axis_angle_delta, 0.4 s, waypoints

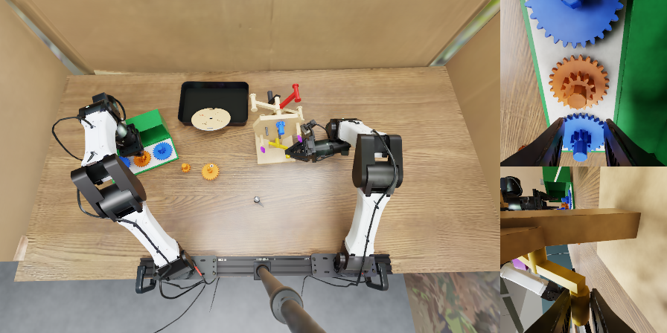R 367 -95 64, -7 97 -23, 1 -23 -97, 15. L 385 426 72, -1 -2 -100, 94 35 -1, 33. Camera 33 34 893, 33 1 -94, -1 -100 -1

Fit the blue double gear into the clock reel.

right position: 0.0 0.0 0.0; gripper: 0.0
left position: 1.8 -3.4 1.9; rotation: 0.43 -0.78 0.46 2.6; gripper: 3.4
